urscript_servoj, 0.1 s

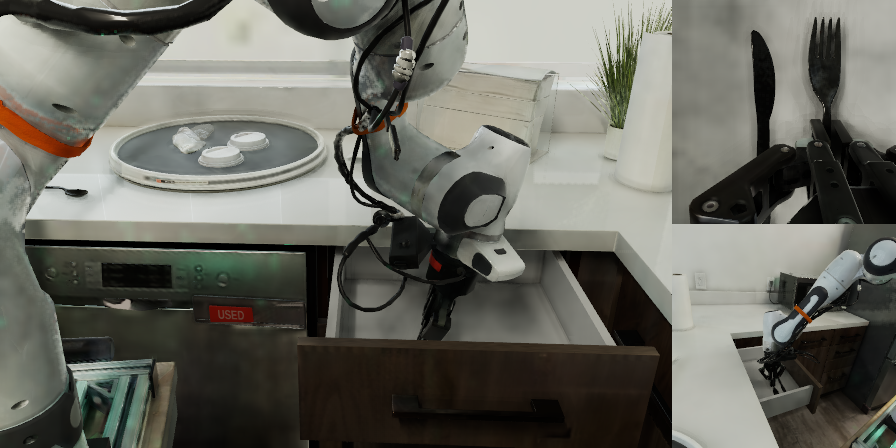R joints 6 43 23 -111 -11 139 48, 303 -468 104, 5 26 -96, 97 -25 -1, 7. Camera -494 -238 667, 91 -11 -40, -12 -99 0
servoj([0.1094, 0.7435, 0.4054, -1.9393, -0.1865, 2.4347, 0.8358])
rq_move(234)

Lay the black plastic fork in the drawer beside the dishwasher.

servoj([0.1084, 0.7445, 0.4051, -1.9301, -0.1871, 2.4371, 0.8267])
rq_move(255)
